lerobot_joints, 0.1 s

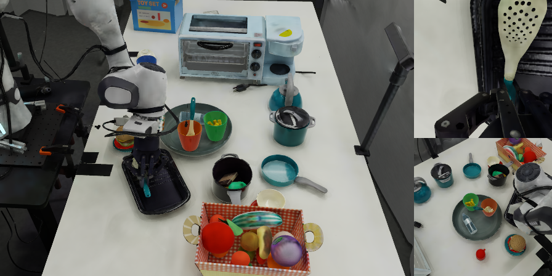R joints 17 35 -35 -132 -11 161 64, 469 -231 35, -11 -37 -92, 90 36 -25, 12. Camera 666 -1040 975, -1 73 -68, 100 2 1
{"j1.pos": 16.8, "j2.pos": 34.7, "j3.pos": -34.5, "j4.pos": -131.8, "j5.pos": -11.0, "j6.pos": 160.6, "j7.pos": 64.3, "grip.pos": 13}

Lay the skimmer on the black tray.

{"j1.pos": 16.3, "j2.pos": 38.3, "j3.pos": -34.3, "j4.pos": -129.2, "j5.pos": -10.2, "j6.pos": 162.3, "j7.pos": 66.3, "grip.pos": 0}
